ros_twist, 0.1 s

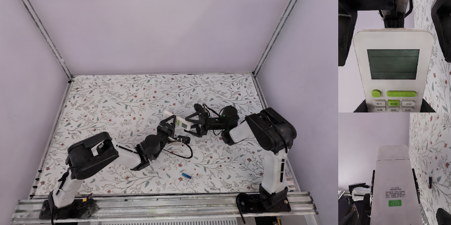R 317 -102 132, -1 100 -1, -1 -1 -100, 91. L 337 -39 133, 85 -52 0, 0 1 -100, 55. Camera -116 -2 889, 55 -2 -83, -3 -100 1

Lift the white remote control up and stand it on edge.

right_twist: {linear: {x: -0.001, y: -0.001, z: 0.018}, angular: {x: 0.05, y: -0.06, z: 0.01}}
right_gripper: {position: 0.088}
left_twist: {linear: {x: 0.000, y: 0.000, z: 0.000}, angular: {x: 0.00, y: 0.00, z: 0.00}}
left_gripper: {position: 0.014}
